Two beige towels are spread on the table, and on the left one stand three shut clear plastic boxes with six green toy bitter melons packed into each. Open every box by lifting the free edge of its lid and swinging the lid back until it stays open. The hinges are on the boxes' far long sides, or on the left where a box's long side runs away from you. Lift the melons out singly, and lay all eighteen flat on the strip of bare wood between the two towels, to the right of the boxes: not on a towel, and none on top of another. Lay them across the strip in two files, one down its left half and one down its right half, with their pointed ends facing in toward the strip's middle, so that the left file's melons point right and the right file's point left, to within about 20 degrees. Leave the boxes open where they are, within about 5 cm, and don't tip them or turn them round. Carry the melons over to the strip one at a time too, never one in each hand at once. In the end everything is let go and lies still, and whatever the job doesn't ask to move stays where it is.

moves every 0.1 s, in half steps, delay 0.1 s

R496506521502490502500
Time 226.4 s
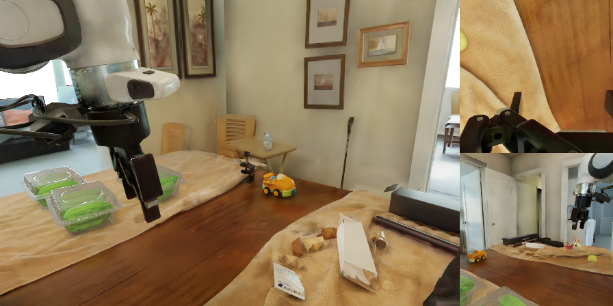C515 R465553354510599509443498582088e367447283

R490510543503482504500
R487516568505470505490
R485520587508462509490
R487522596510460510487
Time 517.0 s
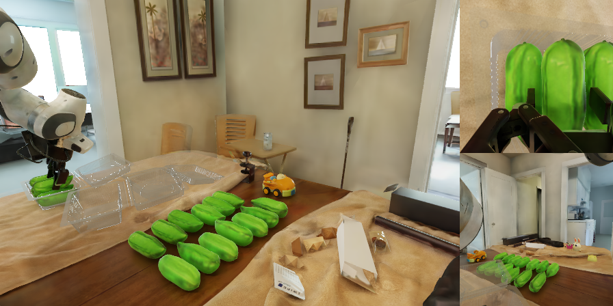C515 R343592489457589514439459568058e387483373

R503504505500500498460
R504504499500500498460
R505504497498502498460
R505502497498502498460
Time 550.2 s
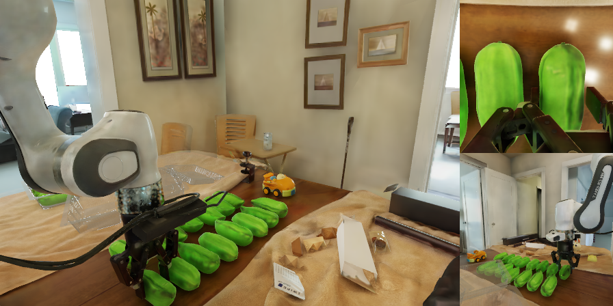C515 R460605373508599493437500422055e410449324

R495502495
R495500495
R497500496
hold
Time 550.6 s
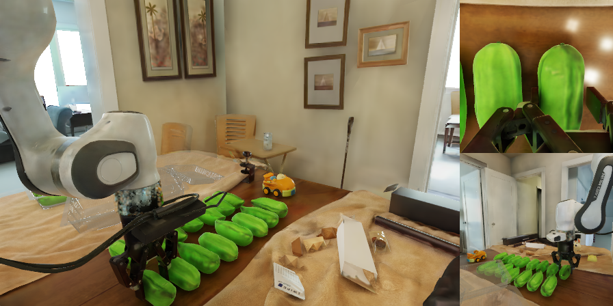C515 R459605372508599494437500422055e410448323

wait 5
R496474503
R493452505
R473422526500510500500
R448400545500518500500
R427414561500526502505
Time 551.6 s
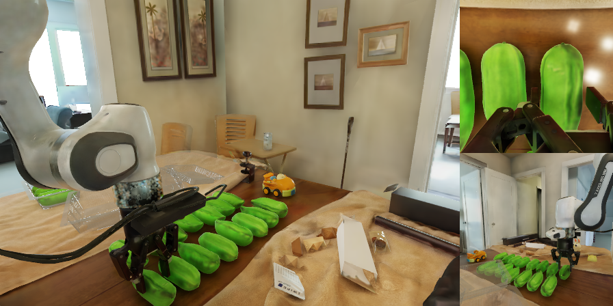C515 R459600374509599494435501424055e407447321

R414434572501530504505
R412460572501532506500
R416478572499532506500
R421488575499534506500
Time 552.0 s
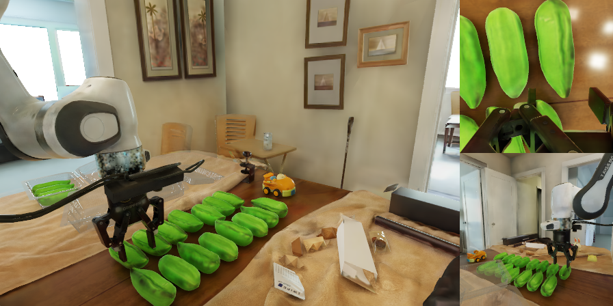C515 R449591383509599495425503433061e399444316

R423490576499534506500
R422492581500534508506
R421496583500534508506
R419498583498534509500
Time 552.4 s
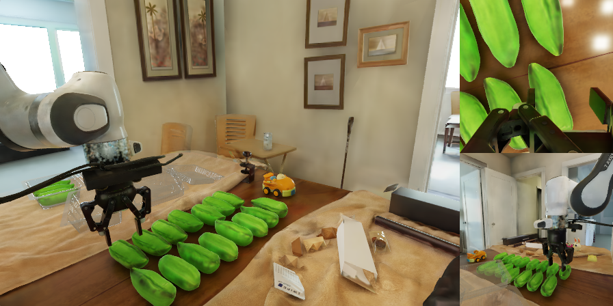C515 R439588393509599495416505447065e397444318

R419500583498534509500
R417500584498534509500
R417502584496534511500
R415500584496534511500
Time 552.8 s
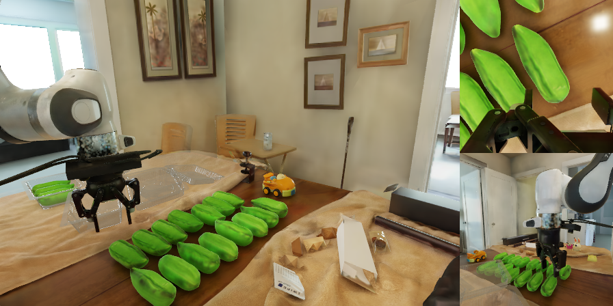C515 R429587404508600496408505462067e396445322

R415500584496534511500
R415500584496534509500
R412502583496534509505
R410502583496534509505
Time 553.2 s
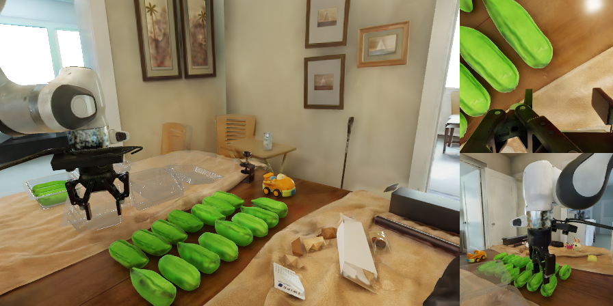C515 R420586415506600496403505478067e396447327

R410502583496534509500
R410500581494534511500
R410500581494534511500
R410500581494534511500
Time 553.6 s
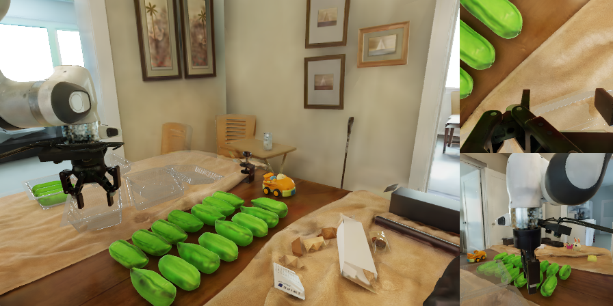C515 R410585426505600496400504494072e396449333

R408502581494534509500
R406502580492534510500
R406504580492534510500
R406504580492534510500
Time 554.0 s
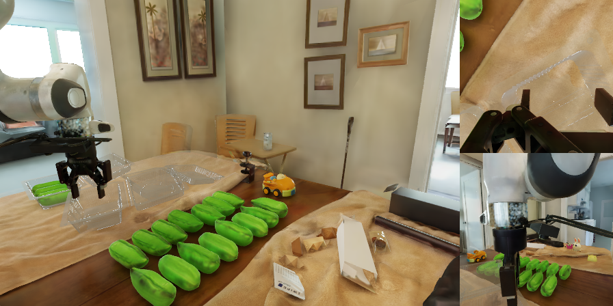C515 R400583437503600496401503512072e395452340

R406504580492534510500
R405504578492534510500
R405504578492534510500
R405504578492534510500
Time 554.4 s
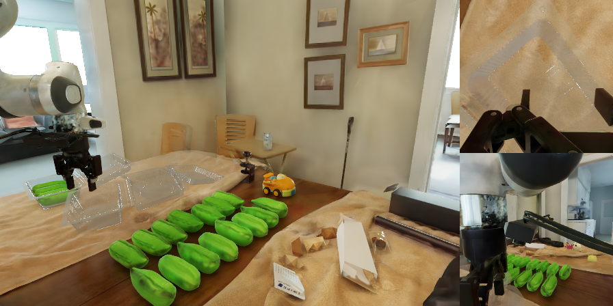C515 R390582448502600496404503528072e394456347

R405504576492532510500
R405506576490532510500
R405506576490532510500
R407506576490534510500
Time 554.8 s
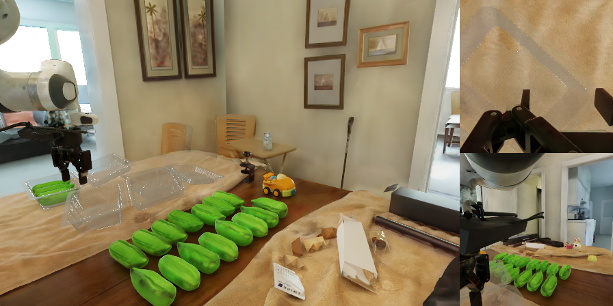C515 R380580459500600497410501544072e391461354

R407508576490534510500
R407508576490534510500
R407508576490532510500
R408510571489530508500
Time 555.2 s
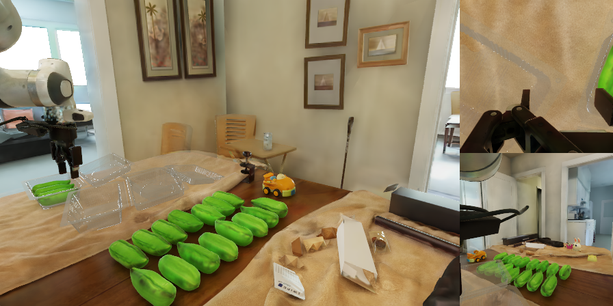C515 R370578470498600497419500559072e388468361

R413510566489528508500
R420512557489524508500
R428514547489520508500
R438514537489516508500
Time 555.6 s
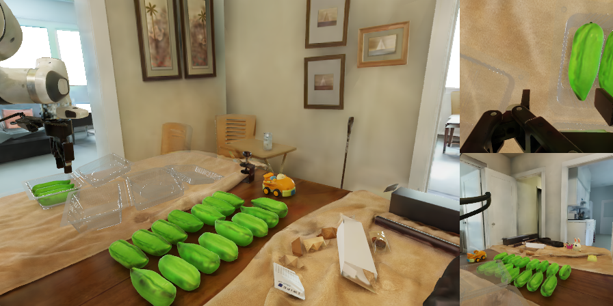C515 R361577479497600496428500570072e384476368

R449514522491510508500
R452514516491508508500
R455514511491508508500
R454512507489508508500
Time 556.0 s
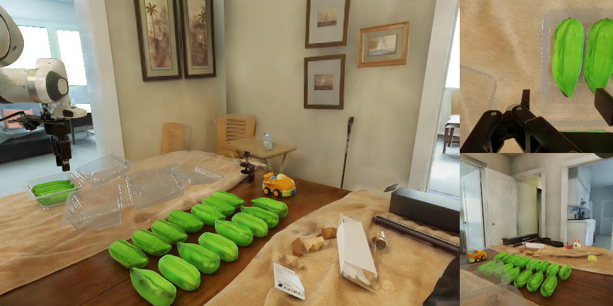C515 R358577484496600497433500574072e382481371

R453512507489506508500
R452514505491506508500
R452514505491506508500
R456516503491504508500
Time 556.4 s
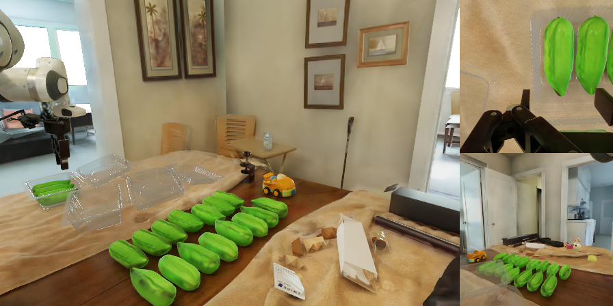C515 R356577487495600497436500577072e381484373

R461516498491502508500
R464516493491500508500
R467516490489500508500
R467514488489500508500
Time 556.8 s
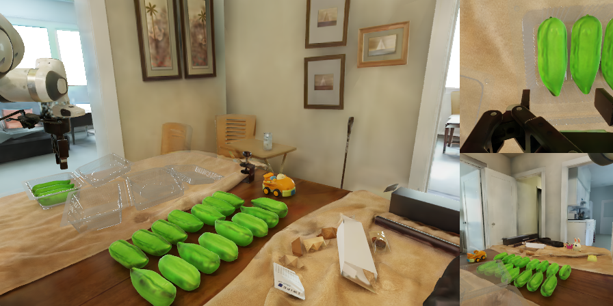C515 R354577488495600497437499578072e380486374

R467514488491500508500
R472512491493498505500
R482510493
R491504498
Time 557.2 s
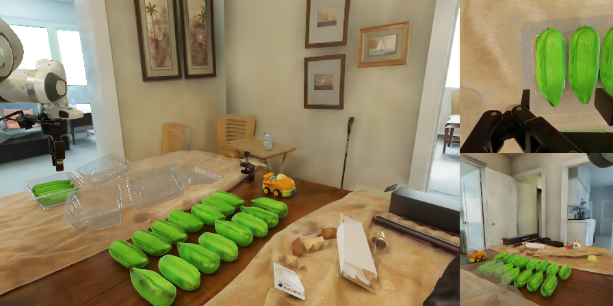C515 R351578487493599493438501579072e379488375

hold
R504498499
R506498499
R504498497
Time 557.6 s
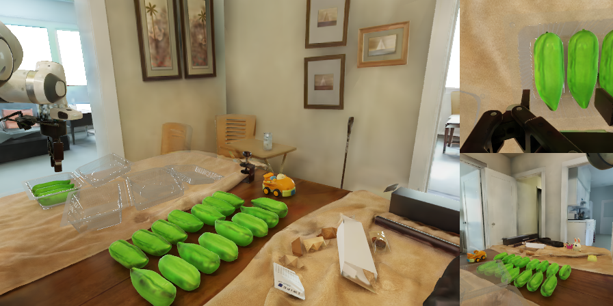C515 R350579487492599493438501578072e378490376

hold
hold
hold
hold
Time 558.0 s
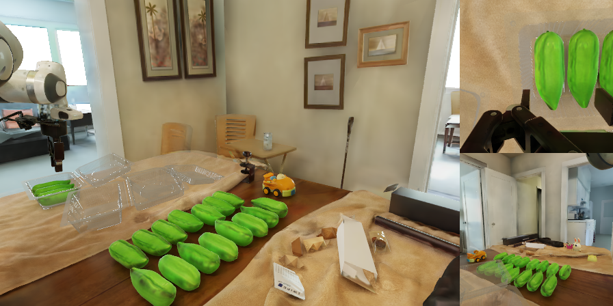C515 R350579487492599493437501578072e379490376

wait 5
R499498496
R499500496
R499500496
R499498496
R501518494500498500480
R500538492500498500480
R501558494502498500477
R499572496502498500487
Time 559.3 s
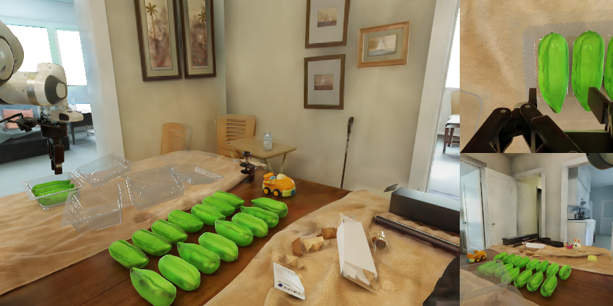C515 R351581486492599491437502577055e379490376

R496570501
R495568507
R496562511
R494558513506500501500
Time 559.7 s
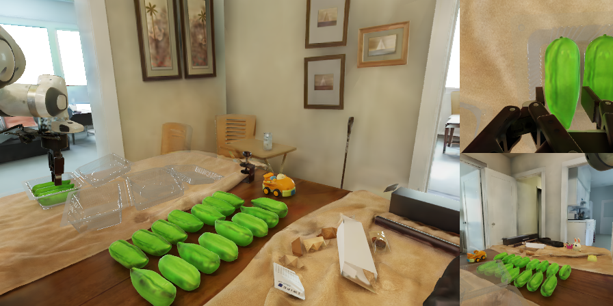C515 R350590483492599490436503577046e379490376

R495554515506500501500
R495550515
R497538515
R497526517
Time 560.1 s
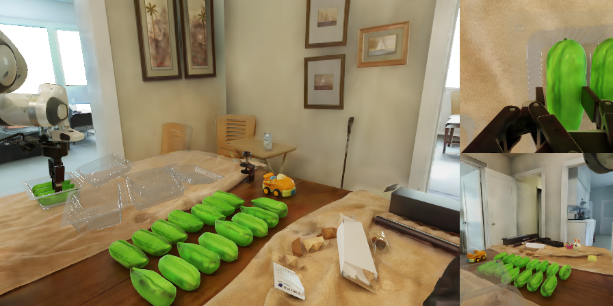C515 R350596483492599491436502577046e379492377

R496528519504498499522
R492532522504498499522
R492532522504498499519
R493526524504500499510
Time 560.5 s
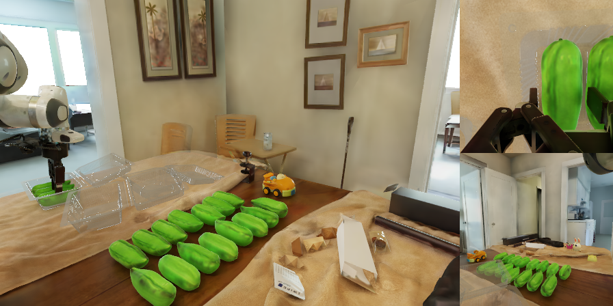C515 R350597483492599490436502577062e379493377

R495518525506500499484
R495516525506500499483
R495516525506500499486
R495516525506500499495
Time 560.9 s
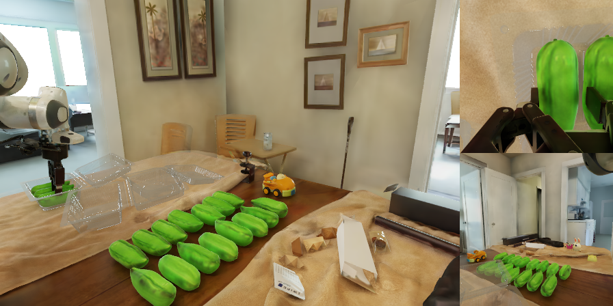C515 R349598483491599491436502577053e379493377

R494522522
R493528518
R496524513
R498518511
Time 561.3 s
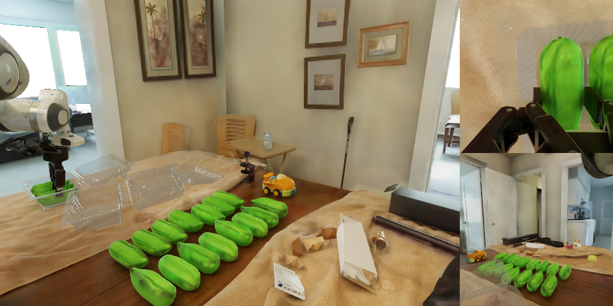C515 R349600485491599492436500577051e379495378

R500516508
R499516506
R499514506
R499514506
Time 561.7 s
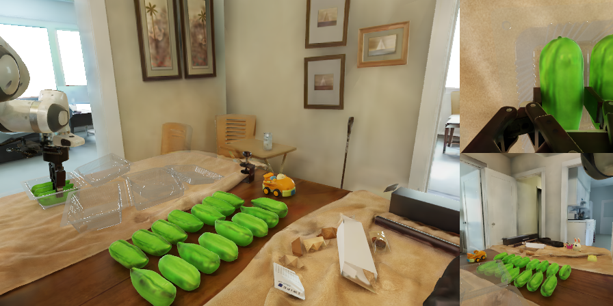C515 R349601485491599492436500577051e378496378

R501514504502500498460
R501512504502500498460
R502514502499500496460
R502514502499500496460
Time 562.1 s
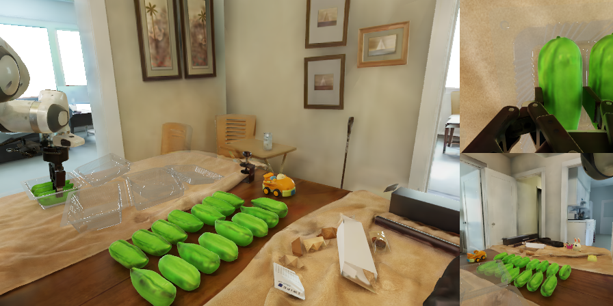C515 R348601485491599493436500577047e378496378

R502512502499500496460
R502512502
R502512502
R504512499
R504512499
R504502499
R504492499
R504482499
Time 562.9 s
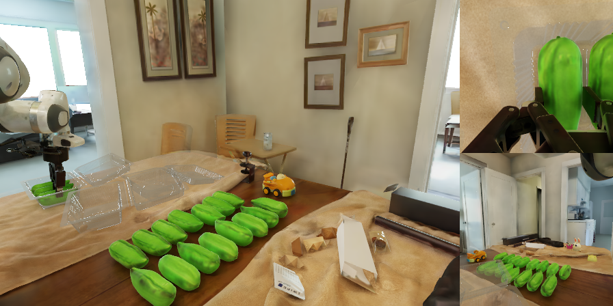C515 R348601486491599493436499577047e378496378

R504472499
R504460497
R505452497
R507432495
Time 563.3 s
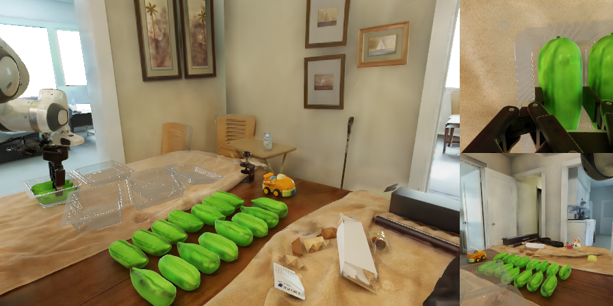C515 R348599486490599493436499577047e378496378

R508414490
R508402488
R507396484
R507420482
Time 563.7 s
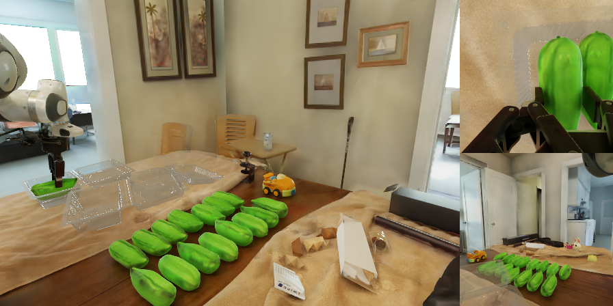C515 R348591488491599494436499577047e378494377

R507446482
R507468482
R507480482
R507482482
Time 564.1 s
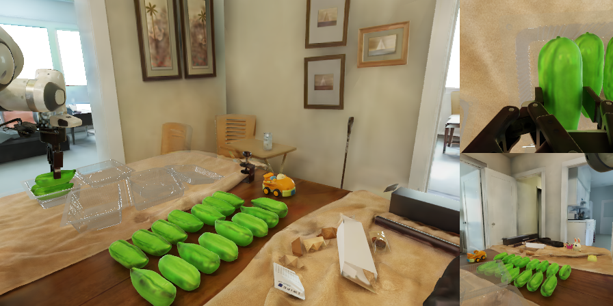C515 R348585488491599494435499576047e378491376

R505482483
R505482485
R504484489
R504490491
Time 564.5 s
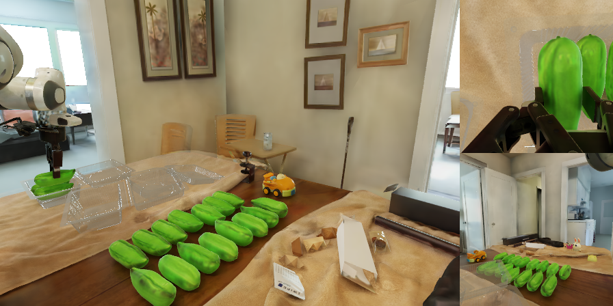C515 R348583487491599493435500576047e378491376

R503498493
R503502493
R503504495
R502504500
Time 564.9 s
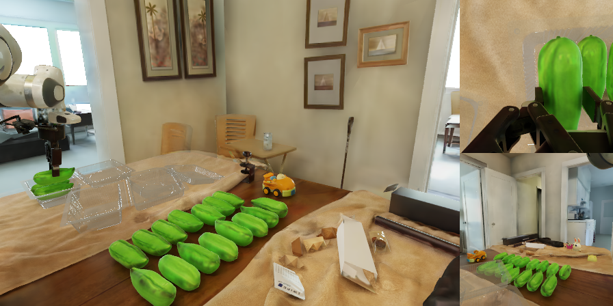C515 R348582486492599492436501577047e378489375

hold
hold
R499500504
R499500504
R499500504
R499500504
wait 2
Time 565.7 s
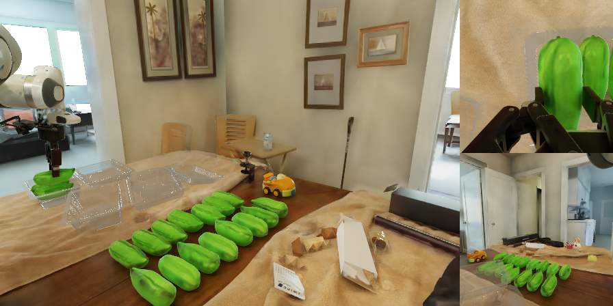C515 R349582485492599492436501577047e378489375

hold
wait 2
R515502483500506500490
R528502466500514500490
R548500442500522500490
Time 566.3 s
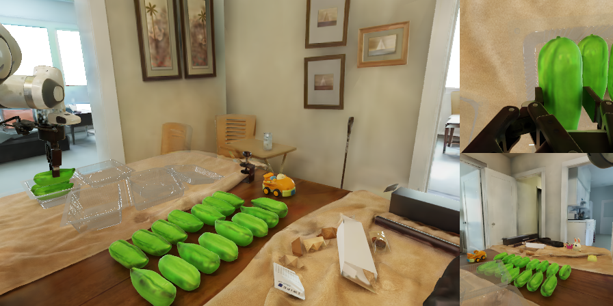C515 R349583485492599493437501578047e379488375

R560496423500526500490
R566492411500528500490
R566488403498530500490
R564488400498532500490
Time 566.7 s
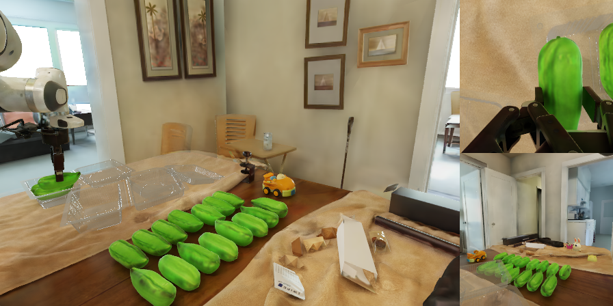C515 R357584478493600495447501585047e382478369

R560488402498534502490
R560490402500534502490
R559490407501534504490
R557490409501534504490
